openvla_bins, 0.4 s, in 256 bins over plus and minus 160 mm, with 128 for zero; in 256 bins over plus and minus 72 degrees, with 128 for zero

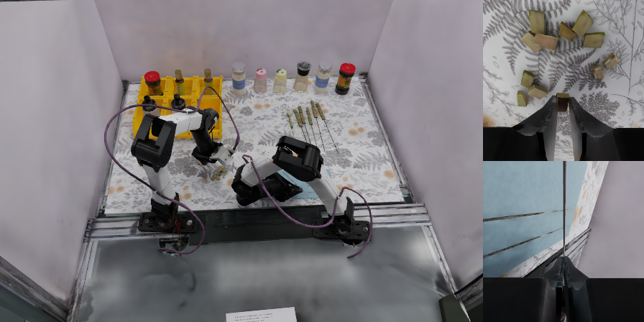R 206 101 1318, 74 -14 65, 35 -75 -56, 1. L -134 5 1395, 23 67 70, -51 70 -50, 13. Camera 1155, 0 -61 -79

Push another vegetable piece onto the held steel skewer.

128 128 128 128 128 128 0 197 102 142 128 134 136 29
